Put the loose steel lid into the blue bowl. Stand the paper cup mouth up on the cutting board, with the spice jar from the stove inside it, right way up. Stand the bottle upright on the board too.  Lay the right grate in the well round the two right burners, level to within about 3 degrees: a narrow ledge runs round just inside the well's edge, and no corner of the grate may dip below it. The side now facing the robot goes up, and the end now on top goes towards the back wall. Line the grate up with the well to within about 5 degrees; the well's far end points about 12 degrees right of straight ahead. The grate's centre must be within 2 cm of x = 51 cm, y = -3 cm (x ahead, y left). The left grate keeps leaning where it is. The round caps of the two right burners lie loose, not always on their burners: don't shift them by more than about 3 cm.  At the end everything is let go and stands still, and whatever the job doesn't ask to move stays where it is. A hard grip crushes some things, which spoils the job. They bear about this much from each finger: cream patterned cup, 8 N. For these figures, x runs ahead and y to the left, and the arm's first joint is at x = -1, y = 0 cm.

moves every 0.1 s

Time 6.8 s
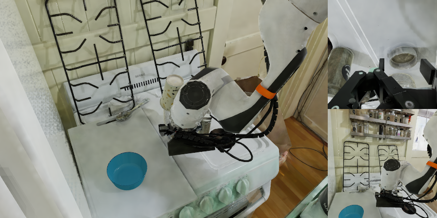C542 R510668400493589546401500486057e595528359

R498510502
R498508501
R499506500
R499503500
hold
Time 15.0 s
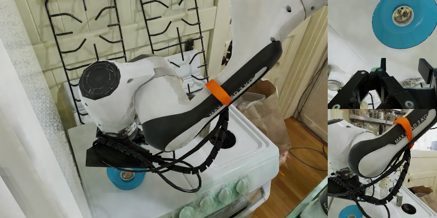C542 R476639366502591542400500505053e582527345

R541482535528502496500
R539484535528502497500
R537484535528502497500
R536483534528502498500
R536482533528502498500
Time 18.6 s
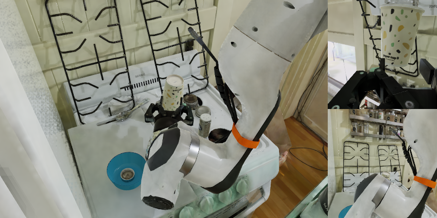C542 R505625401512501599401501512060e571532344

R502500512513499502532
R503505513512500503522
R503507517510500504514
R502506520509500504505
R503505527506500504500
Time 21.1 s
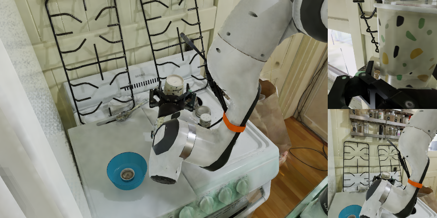C542 R508626423512484598401497512087e568539356

hold
hold
hold
hold
hold
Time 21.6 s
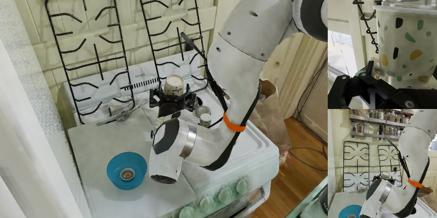C542 R508626424512485598401496511087e569539357

hold
hold
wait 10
R500500498501500499487
R501502497501500499487
R500504498501500499489
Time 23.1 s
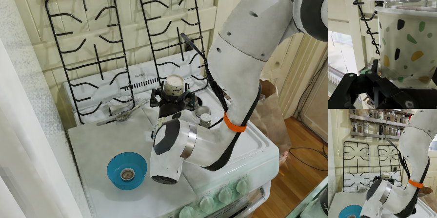C542 R508627423512485598401496511074e569539357

R500507498
R499507499
R499509499
R499510500e494512512
R499511500e494513514
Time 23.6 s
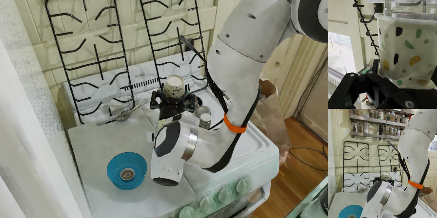C542 R508629423511485598401497510073e568540357

R499512501
R500512501
R499512501
R499511501
R499511502
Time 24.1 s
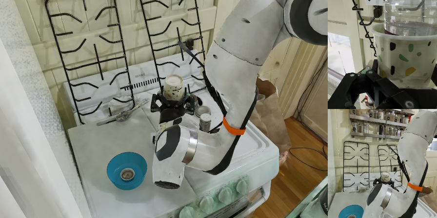C542 R508631423509484598400497509073e567543360

R499513502e495518518
R499515502e495519520
R499515502
R500515502
R500515502498503500500
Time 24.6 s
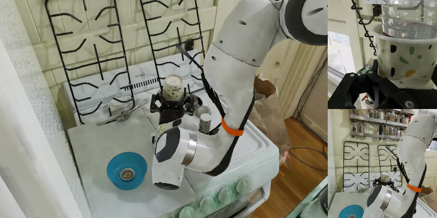C542 R508632423509483598400496509073e567545362

R500514502498503500500
R500514502498502500500
R501514502498502500500
R501514502
R500500500500500500500
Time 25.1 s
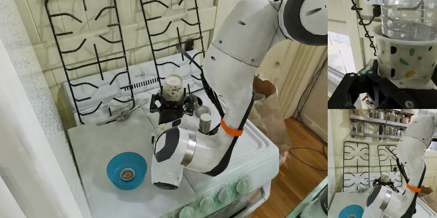C542 R507632423510483598401496509073e567545363

hold
hold
hold
hold
R500479500
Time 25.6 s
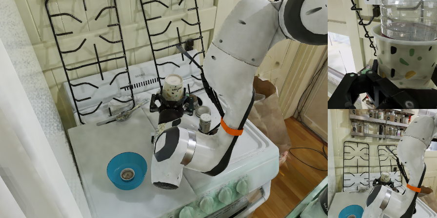C542 R507632423510483598401495509073e568544363

R500458500
R500437500
R501422500
R504416499
R506415497
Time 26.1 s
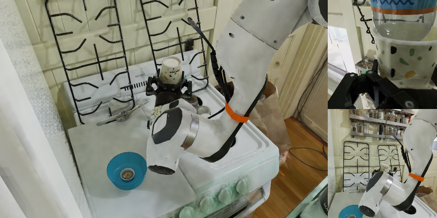C542 R505613425510482598401493509073e575535357

R508437496
R509461495
R509482495
R507494497498501497500
R506497498498501498500
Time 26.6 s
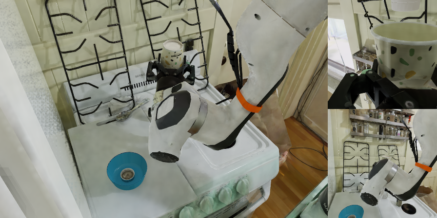C542 R506601424509481598400495508073e583527348

R504496499
R503494499
R502493499
R501495499
R501497499
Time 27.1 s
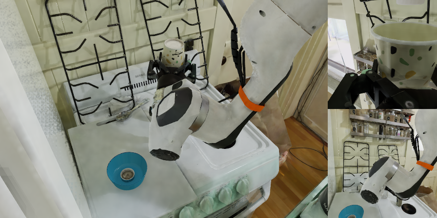C542 R507600424510483598401496509073e584526346

hold
hold
R499502500
R499502501
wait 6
R499501500
R498501500
R498501500
hold
hold
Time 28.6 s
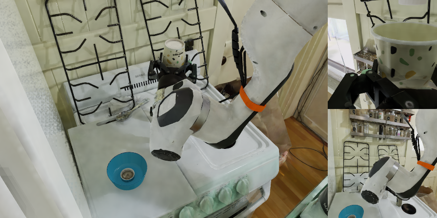C542 R507600423510483598400496509073e584526345

hold
hold
hold
hold
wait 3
R499500495493501502500
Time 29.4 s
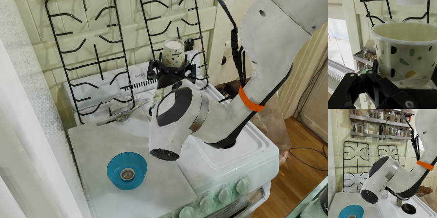C542 R507600424510483598400496509073e584526346

R497501489485503505500
R496501484478504507500
R495496480475505508500
R496492479475504507500
R498492480475504506500
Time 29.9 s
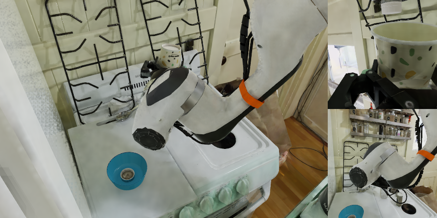C542 R504603418516512598402489517073e588523338

R499494481475504506500
R499495481474504506500
R498496481474503506500
R498497480474503507500
R498497480475503507500
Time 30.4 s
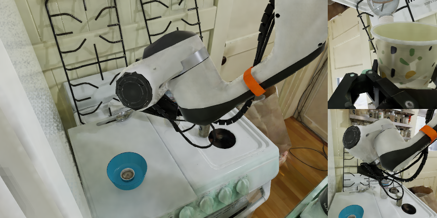C542 R501603411518545587405486527073e594520328

R498497481475503507500
R498498482475503507500
R498499482475503507500
R497500482475503507500
R497501481475503508500
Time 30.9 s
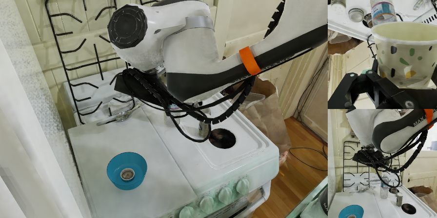C542 R500604405517570570408486536073e597519324

R497502480475503509500
R497503479475502509500
R498504478475502510500
R498504477475502510500
R498505476476503510500
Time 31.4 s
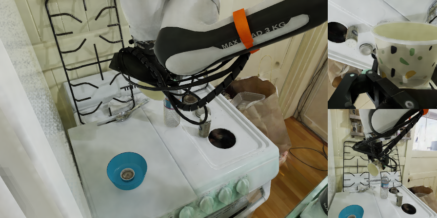C542 R497606397509592539412489547073e599518323

R498506475476503511500
R498507475476503512500
R498508475476503512500
R499510474477503513500
R500512473478503513500
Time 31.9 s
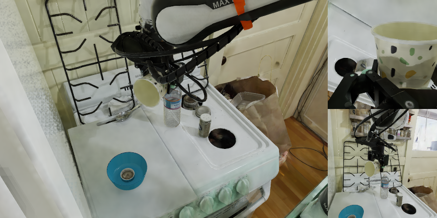C542 R495609389495600508417492555073e600518324

R502515472478503514500
R504516472479503514500
R506517472479504515500
R506518471480504516500
R507519471480505516500
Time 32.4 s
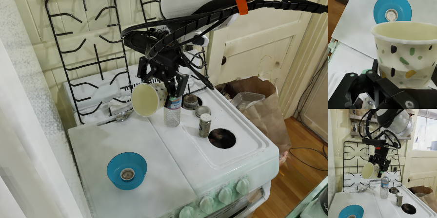C542 R493614380479596482421494561073e602518325

R508521470481505517500
R509523470482506517500
R509524470483507517500
R510525470483507518500
R510525470483508518500
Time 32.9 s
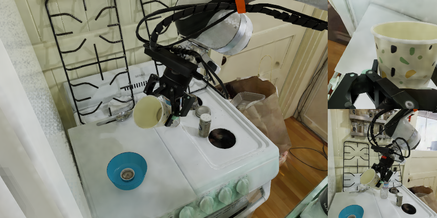C542 R493623370454579458427494568073e603518325

R511526470483508518500
R510526471483508518500
R509526471483508517500
R508526470481507518500
R507525469480507518500
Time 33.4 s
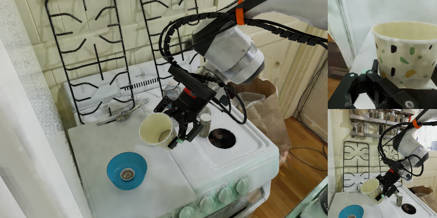C542 R495632360434556449436494577073e602518329

R506524470480507519500
R505528471480507519500
R504531472480507519500
R503534478482506516500
R502533485486505513500
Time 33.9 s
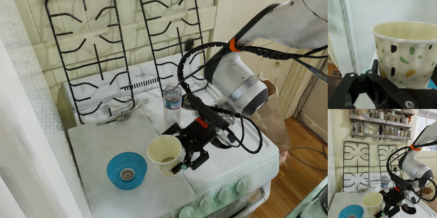C542 R497644349422529445442500582073e595522343

R500528491489505511500
R498516496492504508500
R496511500495503506500
R495508502496502504500
R495506502497502504500
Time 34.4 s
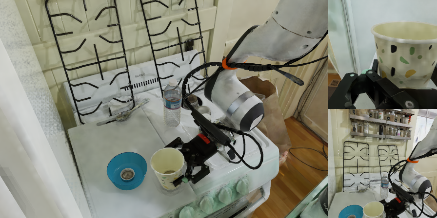C542 R498654347419521445444502583073e588528356

R496505501497502503500
R497504501498502503500
R498504501498502503500
R498504501498502503500
R498504501497503503500
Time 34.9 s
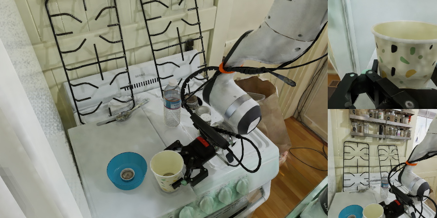C542 R497657347419520445444501583073e586531359

R498504501498503502500
R499502500498502502500
R498499501498502502500
R498496501498502502500
R498495501498502502500
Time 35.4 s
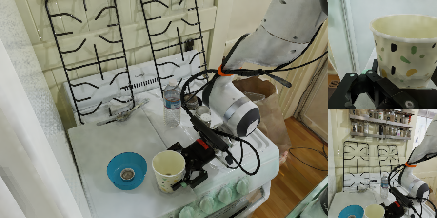C542 R497659347419520445444501583073e585532361

R499495501498502502500
R499495501498502502500
R500496500
R500497499
R501499497
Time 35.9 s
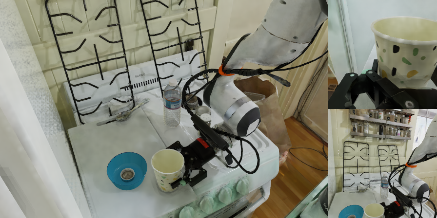C542 R497658348417517446446502584073e585533362

R501499497
R501500497
hold
hold
hold
hold
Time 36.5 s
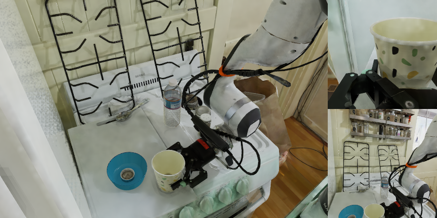C542 R497658347417517446446502584073e585533362

R501499500500500500514
R500499500500500500514
R500499500500500500511
hold
hold
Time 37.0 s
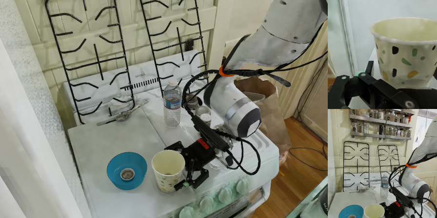C542 R497658348417517446446502584087e586532362

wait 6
R512494508
R524489516
R535484522
R533485519
R531471517506500494500
R528458513510501489500
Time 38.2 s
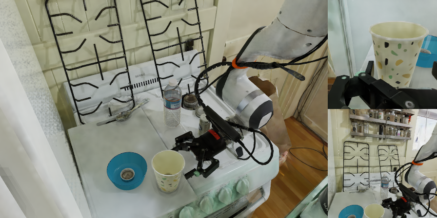C542 R505653355416517449448499586087e592529357

R522446507515501483500
R518440504520502479500
R514440504523500478500
R510439508526498479500
R507445517527496480500
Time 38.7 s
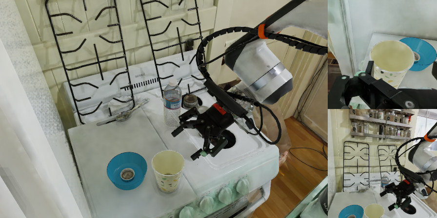C542 R509635358422544455446491584087e607518325

R507455523525494481500
R505468529523492482500
R500476536521490482500
R496482541519488483500
R493485545518486483500
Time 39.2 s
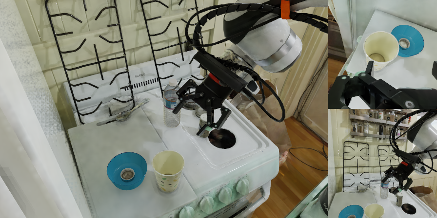C542 R512623367440570462432481571087e614519308

R491486548517485484500
R489487549516485484500
R487488549516485485500
R487487548515484485500
R487487549515484485500
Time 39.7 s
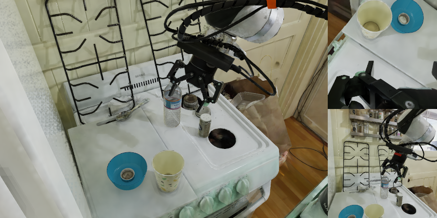C542 R512618382462588472416480551087e609518315

R487487549515484485500
R487488552514484485500
R487489554514484485500
R487491556514485485500
R486493554512487487500
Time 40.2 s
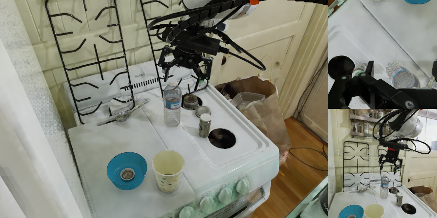C542 R510614399484598486405488529087e604518325

R486495547510489489500
R487497541507491491500
R489498536506493493500
R490499531505495494500
R491499527504496495500
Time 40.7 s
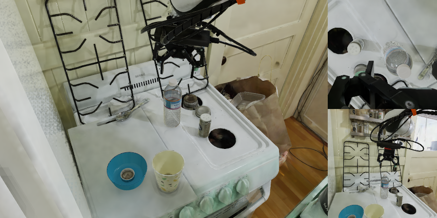C542 R509614410494600495402495517087e600519334

R492499523503497495500
R492499521503497496500
R492499520503498496500
R493499519503498496500
R493499519503498496500
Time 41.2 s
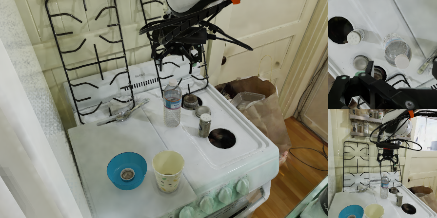C542 R508613415498600498401498513087e598520338

R493500516502498497500
R493500513
R493500510
R494500509
R494500509
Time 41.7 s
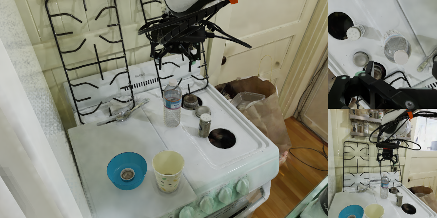C542 R508613417499600500401499511087e597520340

R495501507
R496501505
R497501502
hold
hold
